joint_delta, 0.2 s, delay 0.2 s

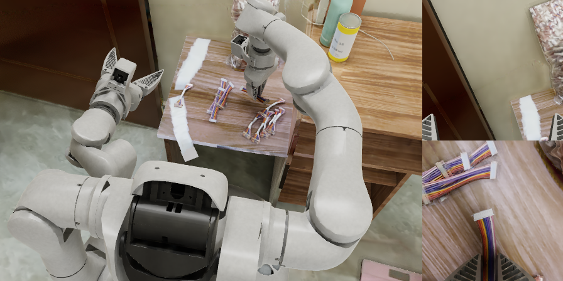R joints 21 0 -116 -41 60 -64 43, 617 -74 64, 8 -2 -100, 84 -53 7, 14. L joints 86 -3 22 -167 93 72 -70, 467 232 313, 93 1 -37, -11 -95 -30, 119. Camera -240 -88 1174, 51 9 -85, 18 -98 0

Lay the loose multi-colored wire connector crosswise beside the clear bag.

R525406435376396729478486
